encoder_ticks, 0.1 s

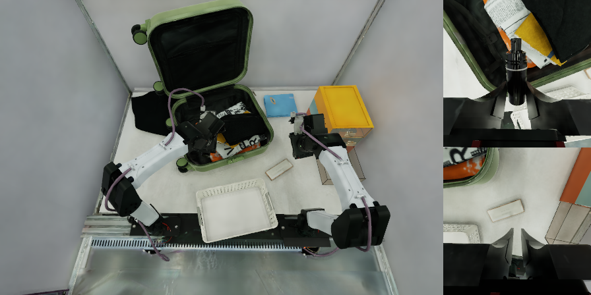R joints 5 70 61 -52 -3 -9, 266 -273 156, 48 11 -87, 27 -96 2, 13. L joints -44 90 81 -54 -22 -32, 284 91 177, 55 -3 -83, -10 -99 -3, 35. Camera -161 2 956, 49 3 -87, 1 -100 -3
2105,2840,2740,1460,2011,1948,13,1548,3071,2971,1430,1802,1681,35

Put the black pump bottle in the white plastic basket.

2196,2936,2813,1479,2111,2008,13,1502,3026,2941,1428,1833,1736,0
